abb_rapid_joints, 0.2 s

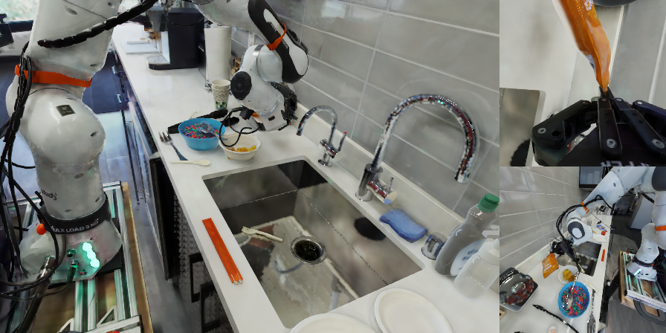R joints 22 25 -1 -111 164 164 -76, 671 254 154, 76 38 -53, 49 21 85, 2. Camera 110 -602 609, 36 75 -55, 92 -39 7
MoveAbsJ [21.7,24.8,-0.9,-111.3,163.9,164.1,-76.3], vmax, fine, tool0;
g_MoveTo 2.3;

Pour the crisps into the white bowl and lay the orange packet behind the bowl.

MoveAbsJ [47.0,39.2,-26.7,-99.9,165.5,170.7,-55.2], vmax, fine, tool0;
g_MoveTo 0.5;
